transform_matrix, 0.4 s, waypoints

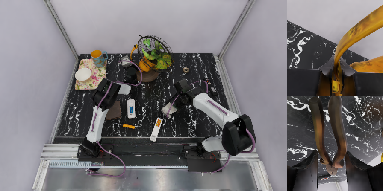R 275 -172 101, 24 29 -93, 68 63 37, 49. L 587 101 126, 99 14 8, 8 -88 46, 9. Camera -176 9 951, 51 2 -86, 1 -100 -2
right matrix: -0.692 0.680 0.242 0.275 0.721 0.631 0.288 -0.172 0.044 0.374 -0.926 0.101; gripper: 0.049
left matrix: -0.138 0.083 0.987 0.587 0.451 -0.882 0.137 0.101 0.882 0.464 0.084 0.126; gripper: 0.009

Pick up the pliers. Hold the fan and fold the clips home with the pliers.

right matrix: -0.693 0.580 0.428 0.302 0.710 0.448 0.543 -0.159 0.123 0.681 -0.722 0.135; gripper: 0.006
left matrix: -0.122 0.095 0.988 0.586 0.436 -0.889 0.139 0.102 0.892 0.447 0.067 0.122; gripper: 0.000
